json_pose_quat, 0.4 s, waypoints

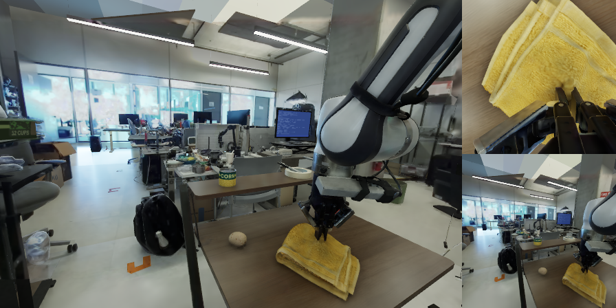R 573 114 80, 1 2 -100, 44 90 2, 9. Camera 263 511 367, 90 -39 -18, -39 -92 3
{"arm": {"position": [0.573, 0.114, 0.080], "rotation": [0.004, 0.226, 0.974, 0.010], "gripper": 0.009}}

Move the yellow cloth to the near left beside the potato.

{"arm": {"position": [0.554, 0.200, 0.078], "rotation": [-0.003, 0.235, 0.972, -0.004], "gripper": 0.000}}
